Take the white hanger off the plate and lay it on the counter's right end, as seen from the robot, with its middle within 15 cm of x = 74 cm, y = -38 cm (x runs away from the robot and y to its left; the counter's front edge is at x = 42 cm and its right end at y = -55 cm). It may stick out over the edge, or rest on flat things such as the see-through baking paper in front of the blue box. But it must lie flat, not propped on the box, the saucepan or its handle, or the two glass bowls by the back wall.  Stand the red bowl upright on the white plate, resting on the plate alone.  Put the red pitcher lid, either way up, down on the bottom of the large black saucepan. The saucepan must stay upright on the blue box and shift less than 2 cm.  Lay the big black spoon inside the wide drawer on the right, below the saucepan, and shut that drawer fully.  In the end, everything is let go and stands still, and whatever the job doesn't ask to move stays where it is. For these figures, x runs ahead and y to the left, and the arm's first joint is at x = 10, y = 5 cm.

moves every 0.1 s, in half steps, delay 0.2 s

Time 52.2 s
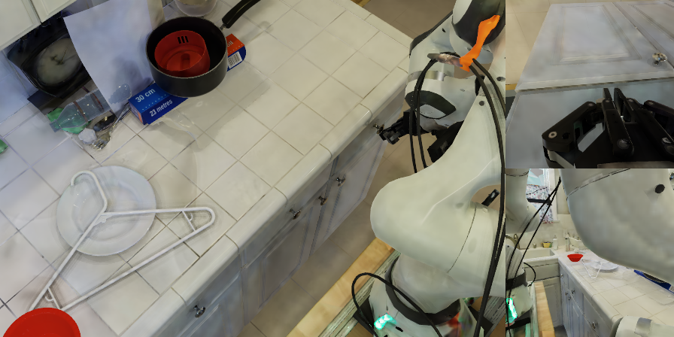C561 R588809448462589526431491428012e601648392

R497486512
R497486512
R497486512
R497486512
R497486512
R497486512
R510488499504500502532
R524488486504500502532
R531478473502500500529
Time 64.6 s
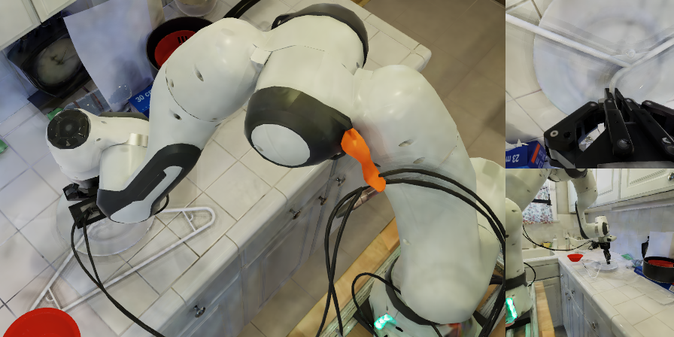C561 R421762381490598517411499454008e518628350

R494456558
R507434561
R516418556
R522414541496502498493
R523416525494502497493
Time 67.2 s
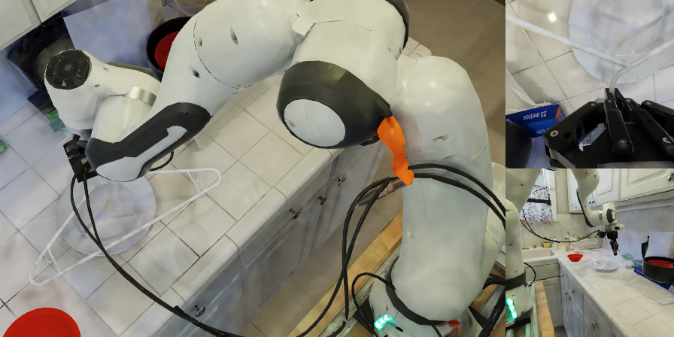C561 R425743394491598516411499455008e527620351

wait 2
R521500496500502500493
R543502493500506500493
R590502484498512500493
R633502476498520502493
R672494472500526502493
R697488467500530502493
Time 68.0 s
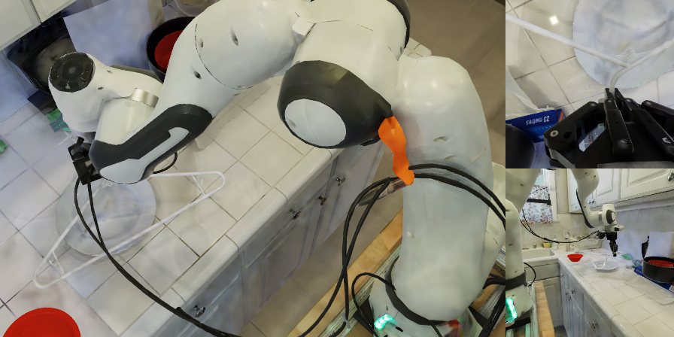C561 R430746393492599515410500457008e530617349

R709486462500532504493
R713484461500534504493
R715486469500534504493
R714486477500534504493
R710486495499534506493
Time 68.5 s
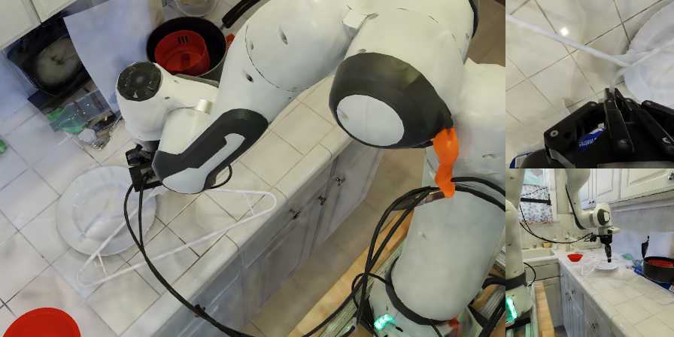C561 R462747389497599514404501473008e544608343

R706488508499534506493
R698488525501532506493
R693490539501528506493
R681490556501526506493
R674492569501524506493
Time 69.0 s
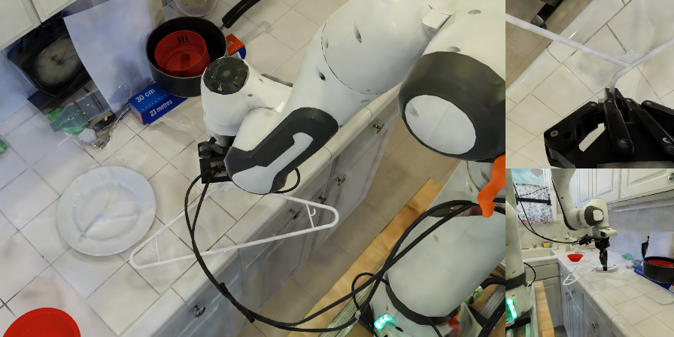C561 R497747393500599513400501492008e560601336

R660492584501522506493
R649494593501522506493
R640496602499520506493
R631500609500518504493
R626502620502518504493
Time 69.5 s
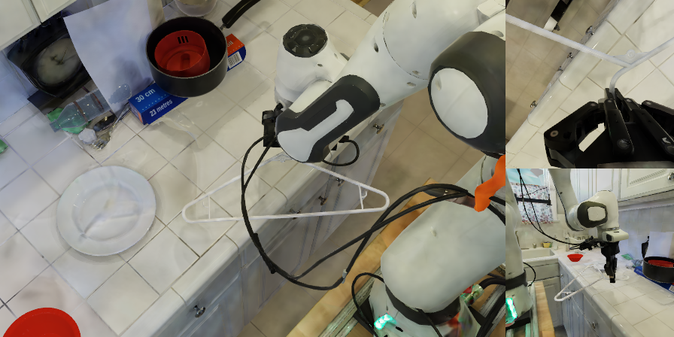C561 R527747410501599511400500508008e568600336

R623508626500518502493
R625512630498518500493
R627514632498518498493
R628516633496518498493
R628516633496518498493
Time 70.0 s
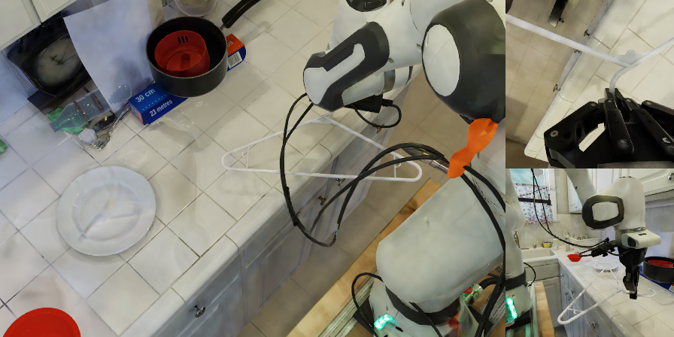C561 R551746433500599512402497520008e569602344

R628516633496518498493
R628516633496518498493e481550603
R626516636494520499493e484556607
R624516640494520499493
R607516648494522497493
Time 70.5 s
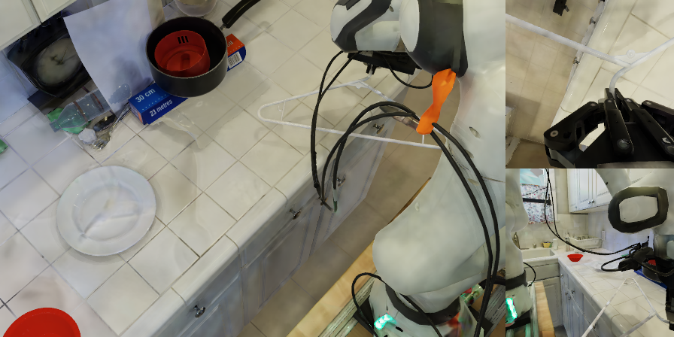C561 R574746456501599510405497532008e567609360

R596516655494524497493
R558516655494528499493
R528516654494530499493
R481514643494532499493
R443512635494534499493
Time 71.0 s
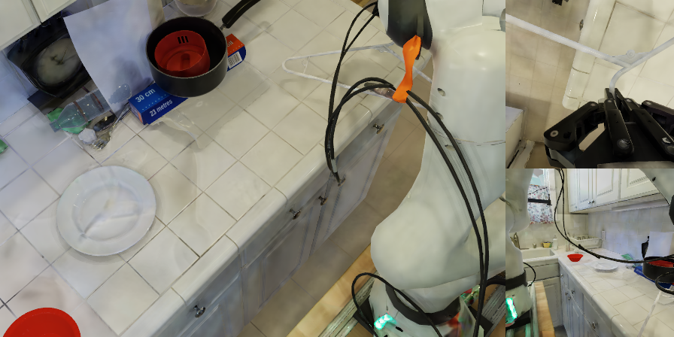C561 R588747482501600507410498544008e565621377

R417514614494534499493
R401514598494532499493
R411538581496528500493
R426560570496524498493
R456586556498518498493
